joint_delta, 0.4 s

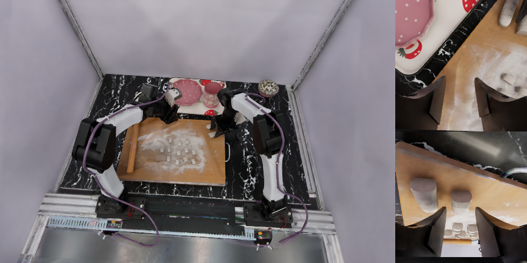R joints 23 128 100 -64 -8 90, 364 -83 47, -7 13 -99, -92 -39 1, 45. L joints -16 101 66 -11 30 24, 407 119 114, 45 -64 -62, -80 -60 4, 45. Camera -162 1 934, 51 0 -86, 4 -100 2

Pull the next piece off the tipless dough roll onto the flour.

R500500500500500500501 L399491443593469465499
